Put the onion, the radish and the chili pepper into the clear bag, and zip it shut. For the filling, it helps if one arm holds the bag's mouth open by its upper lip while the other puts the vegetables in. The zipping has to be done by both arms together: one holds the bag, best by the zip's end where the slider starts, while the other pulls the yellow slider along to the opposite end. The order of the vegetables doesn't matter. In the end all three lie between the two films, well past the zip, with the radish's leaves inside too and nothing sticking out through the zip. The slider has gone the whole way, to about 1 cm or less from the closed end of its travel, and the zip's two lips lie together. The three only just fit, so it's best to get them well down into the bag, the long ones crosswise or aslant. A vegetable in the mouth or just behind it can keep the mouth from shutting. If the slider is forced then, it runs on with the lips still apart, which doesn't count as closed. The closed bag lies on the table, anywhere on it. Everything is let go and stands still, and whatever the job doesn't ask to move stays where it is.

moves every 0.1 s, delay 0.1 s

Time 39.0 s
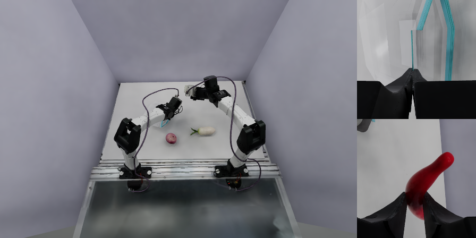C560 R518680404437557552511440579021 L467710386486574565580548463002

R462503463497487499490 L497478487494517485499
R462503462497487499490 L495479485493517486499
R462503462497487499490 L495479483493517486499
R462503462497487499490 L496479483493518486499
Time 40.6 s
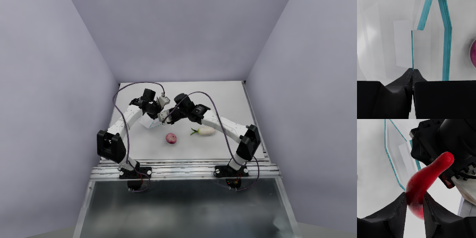C560 R474681362421559516472442576021 L457699376533586540569507428002

R471505486500494500490 L505487502504502496499
R474501489501495501490 L502495501
R473501490501495501490
R474503490501495501490 L499503502
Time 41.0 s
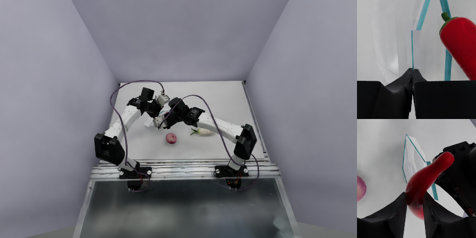C560 R468683356421560510466443575021 L459694376538582542567507426002

R477504492500496500490 L499503502
R480503494500497500490 L499503502
R481502495500497500490 L500503501
R481502494500497500490 L500503501
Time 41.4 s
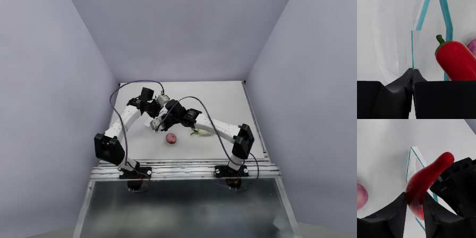C560 R464684354420560508464442573022 L459694376538582542567507426002

R481504493500497500490 L500503501
R482504493500497500490 L499503501
R484504495 L499503500
R486503498 L499504500
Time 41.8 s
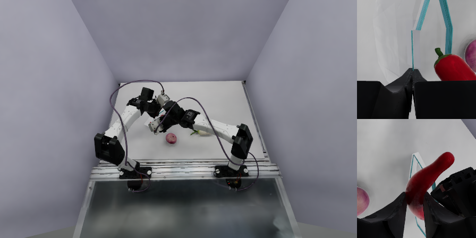C560 R462684351420560506462442572022 L459694376538582543567507426002

R488502500 L499504499
R488502500 L499504499
R488502500 L499503499
R490502500 L499502499
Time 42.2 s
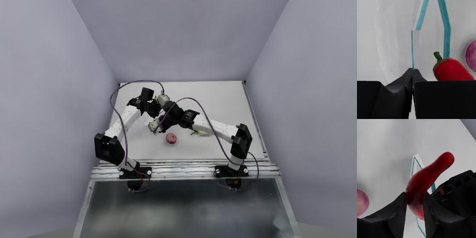C560 R461684351420560505462442572022 L459694376538582543567507426002

R494502500 L499502500
hold
R500498501
hold
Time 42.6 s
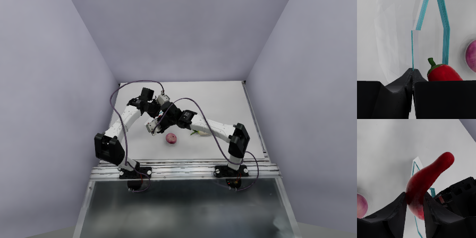C560 R459685351420560505461442572022 L459695376538582543567507426002

hold
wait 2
R498504500498496503490
R495508501496491506490
R496517503497492505490
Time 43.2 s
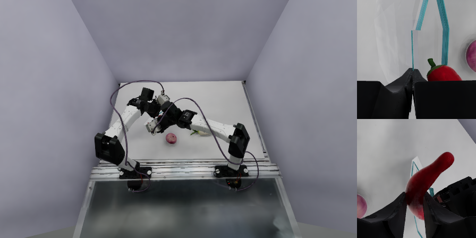C560 R458684351419559504462442572022 L458695376538582543567507427002

R498529504497493502490
R503539507499496499490
R504541508500497499490
R508540512502498499490
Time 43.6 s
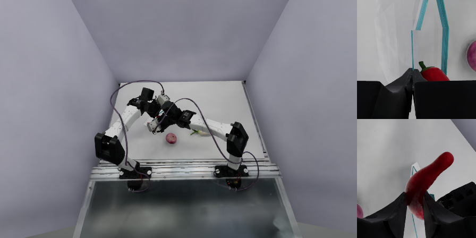C560 R456689353417556500461442572021 L458695376537582543568508427002

R509538516503499500490
R509536520503499500490
R509535520503499500490
R507531518503499499490
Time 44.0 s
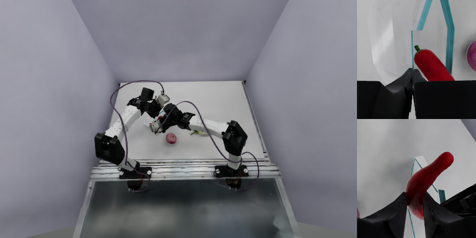C560 R458697357417555503463440571021 L458695376537582543568508427002

R506529516
R505526515
R506527516
R506526516501498498490
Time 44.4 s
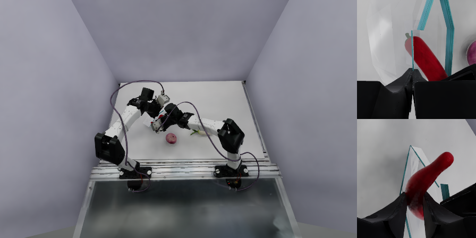C560 R458703363417555506464438570021 L458695376537582543568508427002

R506524516
R505522516
R504519517502498500490
R503514512
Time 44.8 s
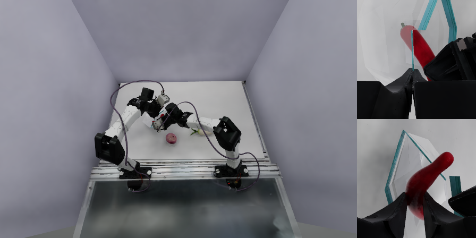C560 R459709368418556507464438570021 L458695376537582543568508427002

R503508507
R503505505501499500514 L501499499
R504505505 L501499498
R504505505 L502499499
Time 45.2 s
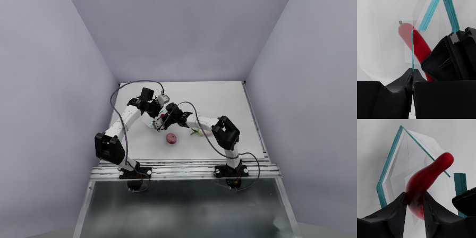C560 R458710369417556506463438569028 L458695376537582543567508427002

R504506504500499499491
R504506503500499499489
R503505500500498499492
R501503498
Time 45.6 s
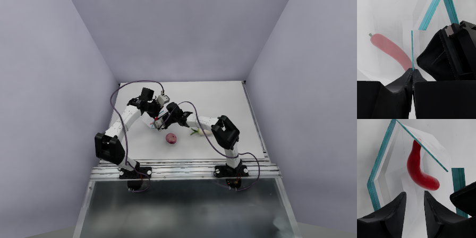C560 R459711371417556508464437569024 L458695376538582542567507426002

R500502496
R501502496
R501502497499500499516
R501502498499500499516
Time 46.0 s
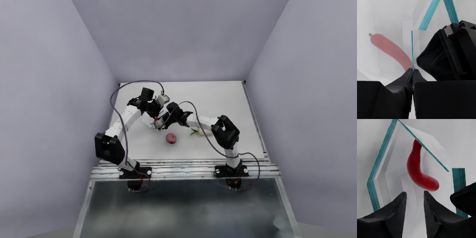C560 R459711371417555506463437568026 L458695376538582542568507427002

R502502499499500499512
R502502499
R502502499
R501502498
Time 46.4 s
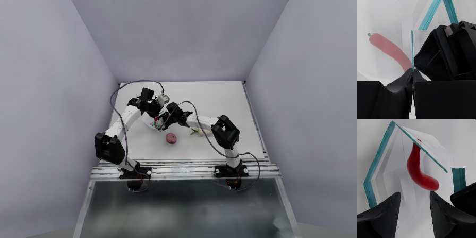C560 R459711371417555506463437568039 L458695376538582542568507427002

R510494495
R518485492
R526474489
R532460486
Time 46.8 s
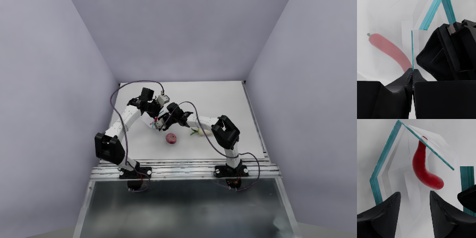C560 R461713370418557505461439569039 L458695376538582542568507427002

R532454484498503502506 L493495507500500501499
R532460480495505502506 L487490515499500502499
R531479476487509500516 L482486521498500503499
R530496474481512498512 L479485526498501503499
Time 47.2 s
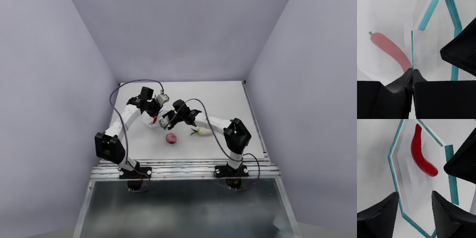C560 R470701367418556507464439571046 L457693378537583543569507428002

R529506474477515498520 L478490523497502503499
R528509474476517498512 L478493520496503503499
R529510475476518499520 L479496519496504502499
R528509476477519499512 L479497519497504501499
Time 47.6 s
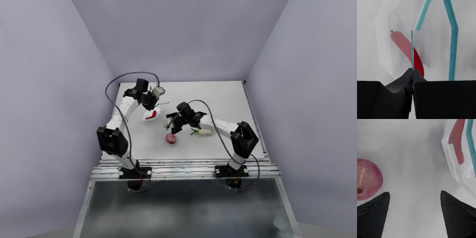C560 R478704359420560504471456585069 L450689387533584543570508429002

R528511478477520499518 L479499519497505501499
R527514478477520499510 L479499519498505500499
R525517481478519499507 L486500513498505500499
R523517484481518499500 L493501505498505500499
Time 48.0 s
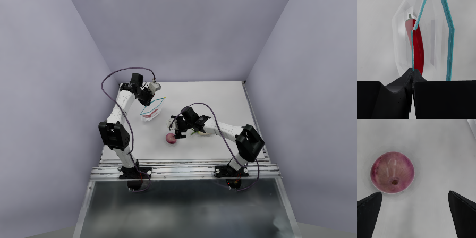C560 R486710351423564502483477596087 L443688394532585542570508429002

R518512488485516500500 L500501499498504500499
R513507491489513501500 L503500498499504499499
R509502495493511503500 L502500500499504499499
R506500498495510503500 L502500500499504499499
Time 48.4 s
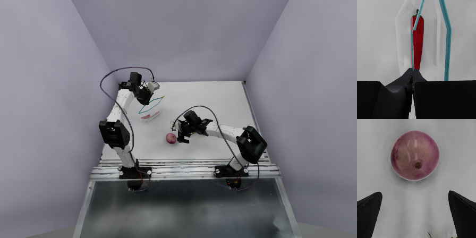C560 R493718345426568500495495600088 L442688395533585541570508429002

R505499499496509503500 L502500500499503499499
R503497500497508503500
R503497501498507503500
R503497501499506503500
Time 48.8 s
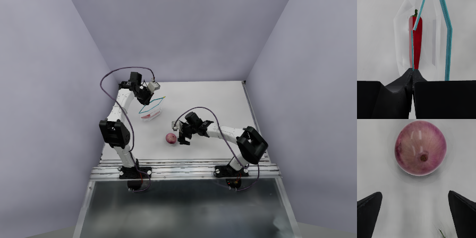C560 R495720343427568500501502600088 L442688395535585539567507426002

R504498500499506503500
R502495501500505503500
R501493502501504503500
R499491504502504504500
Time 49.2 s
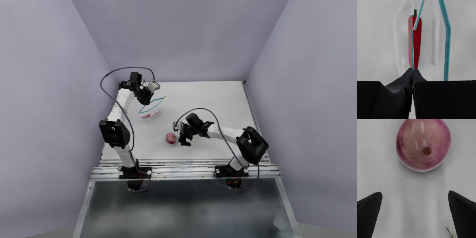C560 R496722342427569499504505600088 L442688395535585539567506426002

R499490504502503504500
R499491504502503503500
R499491504502503503500
R498492503502502503500
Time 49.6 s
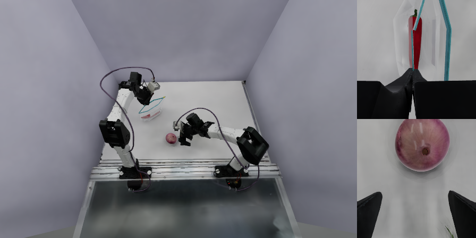C560 R496722343426568500505505600088 L442688395535585539567506426002

R499495502502502502500
hold
hold
R501502501
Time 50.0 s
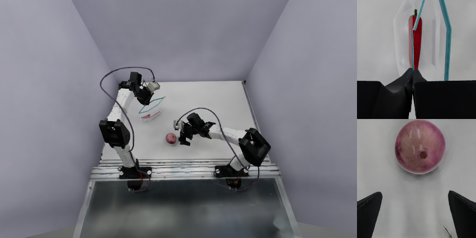C560 R496720343424565502507504600088 L442688395535585539567506426002

R501501501
hold
hold
hold
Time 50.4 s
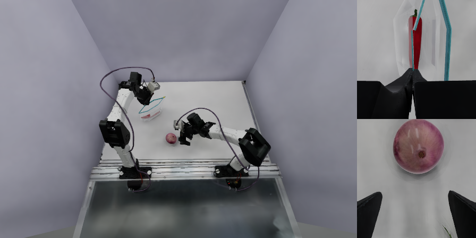C560 R496720343425566503508504600088 L442688395535585539567506426002

hold
R487508503 L506505493502500499499
R475515506 L513509486504500497499
R465522508 L519513478504500496499
R457523508 L523506474505500496499
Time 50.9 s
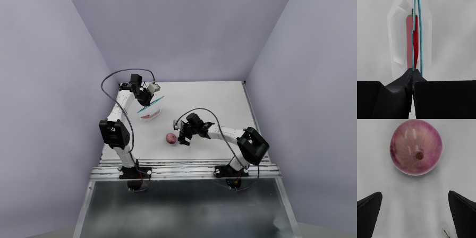C560 R494723344426567504508504600088 L443691393535585539568506427002

R457516509 L528506473504501497499
R459510510503500504500 L529508475503500498499
R465507509503500504500 L526508476503499499499
R469507507502500503500 L523506478504498500499
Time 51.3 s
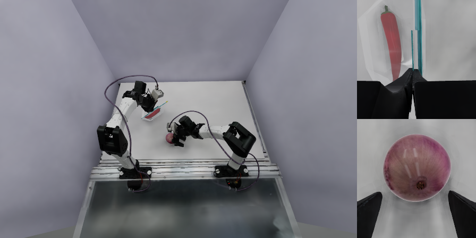C560 R486731345427568502508505600088 L450695384538584539567504426002

R476503506502499503500 L521505479505498500499
R481499505502499502500 L521504479505498500499
R486497504502499502484 L522500478505498500499
R487496503501499502484 L523496476505498500499
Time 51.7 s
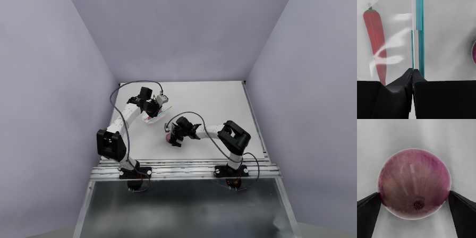C560 R482733346426568503508504600086 L457699377538584539566504425002

R488498502501499502470 L516494483504498500499
R488498502501499502477 L508494491504497500499
R489498501501499501478 L501496498504497500499
R493498501501499501479 L499498499503497500499
